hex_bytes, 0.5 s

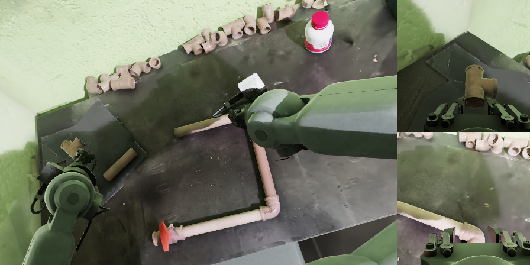R -86 764 373, -28 83 49, 86 -1 51, 53. L -556 779 290, -50 67 55, 60 -19 78, 33. Camera 847, -24 90 37, 97 26 0

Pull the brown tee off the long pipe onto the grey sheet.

68A8B38C95CD8CEB2F66B8276569727DD8697B9FFF
